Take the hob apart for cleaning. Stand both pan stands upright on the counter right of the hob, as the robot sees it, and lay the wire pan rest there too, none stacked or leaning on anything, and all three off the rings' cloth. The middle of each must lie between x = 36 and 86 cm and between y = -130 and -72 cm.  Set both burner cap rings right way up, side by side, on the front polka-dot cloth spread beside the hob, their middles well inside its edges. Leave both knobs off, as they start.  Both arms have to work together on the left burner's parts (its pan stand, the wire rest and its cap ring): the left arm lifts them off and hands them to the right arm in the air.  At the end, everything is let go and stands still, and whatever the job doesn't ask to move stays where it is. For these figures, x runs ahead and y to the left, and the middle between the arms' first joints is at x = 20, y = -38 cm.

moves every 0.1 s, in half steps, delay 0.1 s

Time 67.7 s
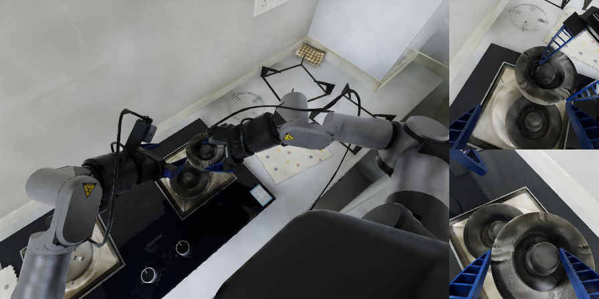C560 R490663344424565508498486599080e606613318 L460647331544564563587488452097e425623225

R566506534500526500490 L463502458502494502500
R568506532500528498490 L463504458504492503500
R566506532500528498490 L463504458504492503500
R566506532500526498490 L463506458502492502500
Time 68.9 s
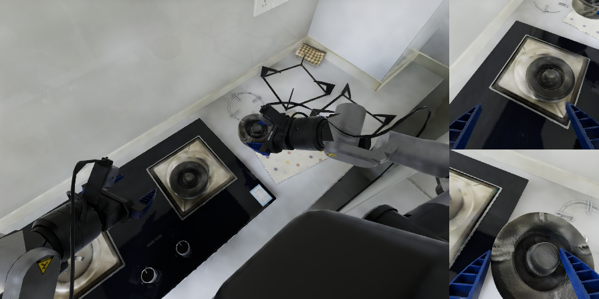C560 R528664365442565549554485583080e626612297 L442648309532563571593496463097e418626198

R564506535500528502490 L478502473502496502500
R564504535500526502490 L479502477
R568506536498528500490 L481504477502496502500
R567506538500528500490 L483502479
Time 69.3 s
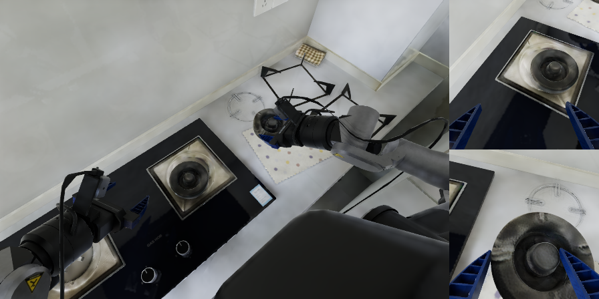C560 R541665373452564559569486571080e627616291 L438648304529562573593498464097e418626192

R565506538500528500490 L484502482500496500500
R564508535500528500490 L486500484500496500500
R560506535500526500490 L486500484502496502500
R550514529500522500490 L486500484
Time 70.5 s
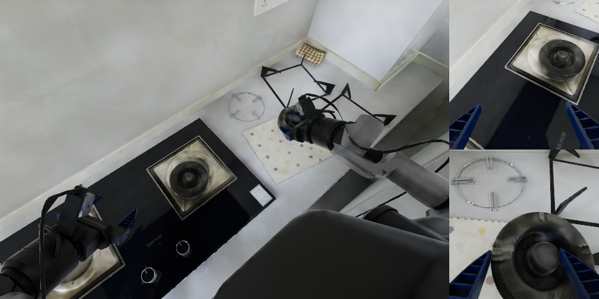C560 R560678383469564570586486550080e625627284 L432649298525562575595500468097e418625183

R500516500 L497500495
R500518500
R500516498
R500514500
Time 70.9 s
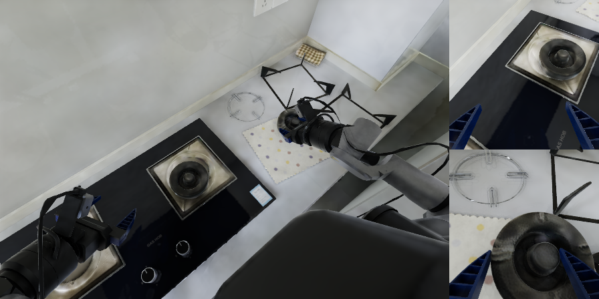C560 R560680383469564570586486550080e624629284 L432649297525562575595500468097e418625183

R500512500
R502514498
R500514500
R500516500
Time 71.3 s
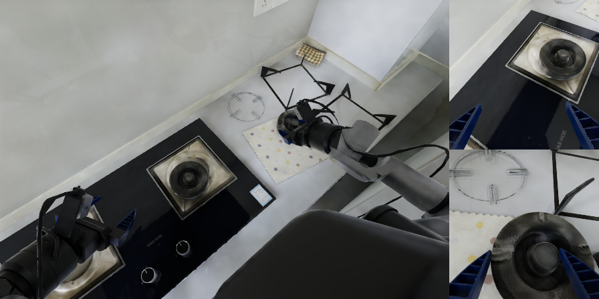C560 R560682383469564570586486550080e624630284 L432649297525562575595500468097e418625183

R500510500
R500506500
R500504500
R500504498
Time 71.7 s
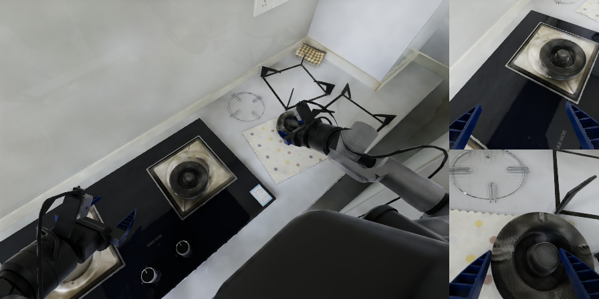C560 R560683383469564571586486550080e624630283 L432649297525562575595500468097e418625183

R502504498
R502504498
R500504498
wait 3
R500502498500502500519
R500502498500502500519
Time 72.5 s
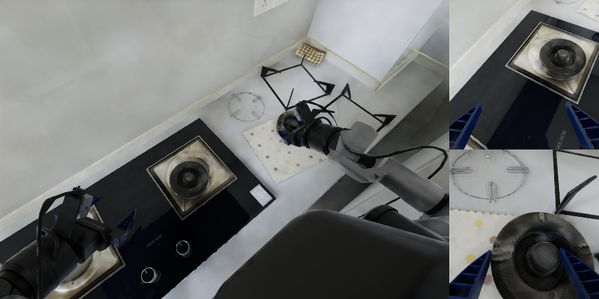C560 R560684383470564571586486549088e623630283 L432649297525562575595500468097e418625183

R500500500498500500516
hold
hold
hold
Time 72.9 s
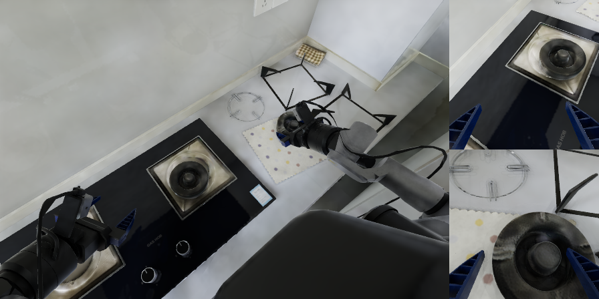C560 R560684383470564570586486550097e623630284 L432649297525562575595500468097e418625183

hold
R500492500
R500484498
R499474496
R503468494500496500500
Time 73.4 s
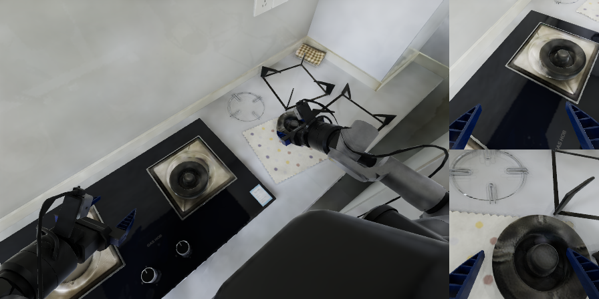C560 R560680383469564570586487550097e625627285 L432649297525562575595500468097e418625183

R495462503500484500500
R490460511502472500500
R492462517502468498500
R492468517501466496500
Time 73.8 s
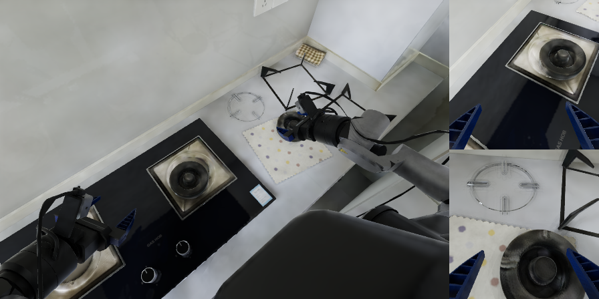C560 R556673384457563564576487564097e628617288 L432649297525562575595500468097e418625183

R479472509501466496500
R472476500500466498500
R460484480498474498500
R456490469500484498500e497498508
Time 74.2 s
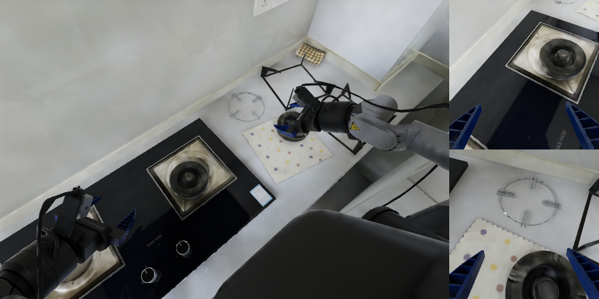C560 R550667384444564553559486580097e628605295 L432649297525562575595500468097e418625183

R444496456500484500500e498510502
R442496455500486502500
R444498454498486500500
R442498453498484500500
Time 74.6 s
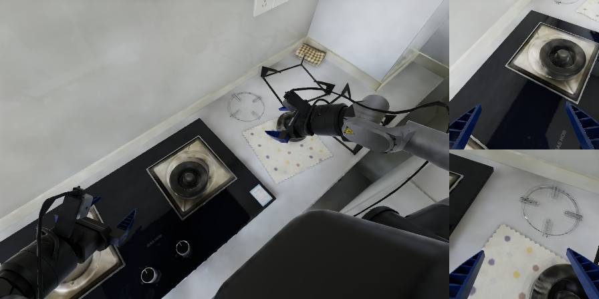C560 R539666375439564547551487585097e627604296 L432649297525562575595500468097e418625183

R442498453500484500500
R444498454500486500500
R442498453500486500500
R442498453500484500500
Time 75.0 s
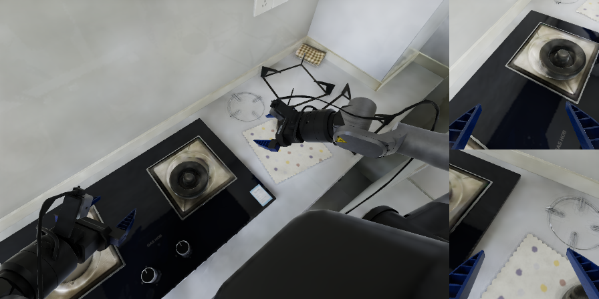C560 R526666365434564540541486590097e625605300 L432649297525562575595500468097e418625183

R442500453500484500500
R444500454500486500500e485516520
R442500451500484500500e483520520
R442498453498484500500
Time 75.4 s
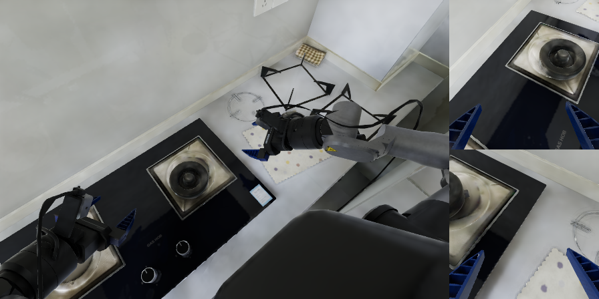C560 R517666357431564534533486593097e623606303 L432649297525562575595500468097e418625183

R442500453498486500500
R442500453500486500500
R442500451500484502500
R442498453500484502500
